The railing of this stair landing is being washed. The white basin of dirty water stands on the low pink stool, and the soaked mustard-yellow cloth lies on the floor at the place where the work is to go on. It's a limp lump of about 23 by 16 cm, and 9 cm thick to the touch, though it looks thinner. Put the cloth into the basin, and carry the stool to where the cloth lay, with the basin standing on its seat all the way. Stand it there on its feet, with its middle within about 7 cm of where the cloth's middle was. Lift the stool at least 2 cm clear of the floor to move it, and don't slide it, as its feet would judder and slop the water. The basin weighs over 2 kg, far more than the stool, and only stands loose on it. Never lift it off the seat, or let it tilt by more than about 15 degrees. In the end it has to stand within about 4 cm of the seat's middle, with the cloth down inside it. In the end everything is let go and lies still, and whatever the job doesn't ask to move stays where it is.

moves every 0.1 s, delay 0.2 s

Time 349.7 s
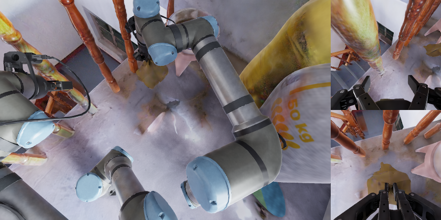C570 R487649371494597522581492558015 L405638324497587549600500506088

R522433514505503500490
R528440523505503501490
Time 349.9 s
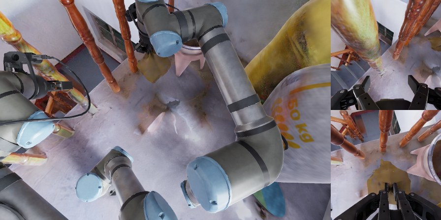C570 R490636372495597525582490556015 L405638324497587549600500506088

R531445529506503501490
R537459538506503502490
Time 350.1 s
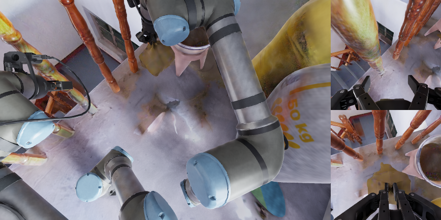C570 R495625376495596527583489554015 L405638324497587549600500506088

R540469544507503502490
R544484550506503502490
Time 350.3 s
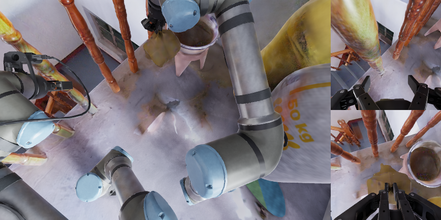C570 R501616382495595531585488552015 L405638324497587549600500506088

R544491552507503502490
R544497553506503502490
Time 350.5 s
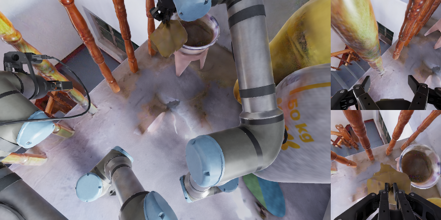C570 R509613391494593535586487550015 L405638324497587549600500506088

R544498553506502502490
R544499553506502502490
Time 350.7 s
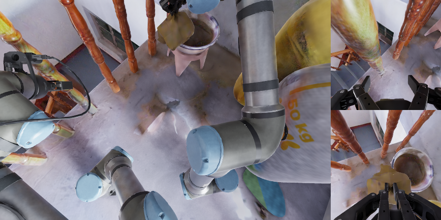C570 R518613400493592539587486548015 L405638324497587549600500506088

R544500553506502502490
R543502552505503502490
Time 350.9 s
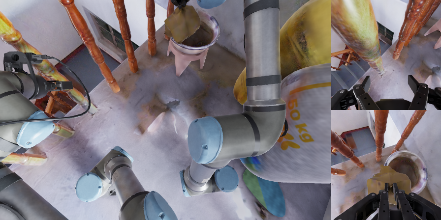C570 R526613410493591542587486546015 L405638324497587549600500506088

R542504552504503502490
R538510545503502501490
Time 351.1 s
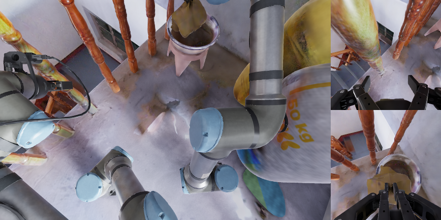C570 R534614419492589545588485545015 L405638324497587549600500506088

R533515540501501501490
R520524523498501500490
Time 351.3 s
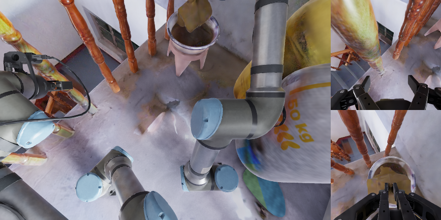C570 R542615428492588546589485543015 L405638324497587549600500506088

R511529512495501499490
R502528501494500498490
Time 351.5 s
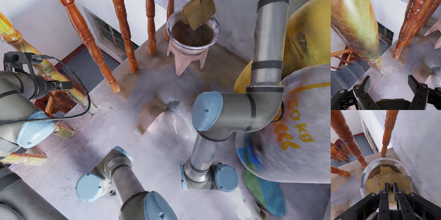C570 R547619434492589546589486542015 L405638324497587549600500506088

R501522500495500499490
R500511500
